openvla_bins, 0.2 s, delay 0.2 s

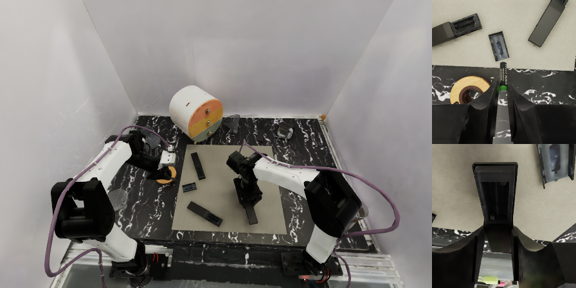R 132 242 775, 3 61 79, 98 -16 9, 34. L -193 132 770, 73 42 54, 1 79 -62, 9. Camera 817, -3 -62 -78

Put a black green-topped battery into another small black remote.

122 125 131 127 110 105 51 128 128 128 128 128 128 0
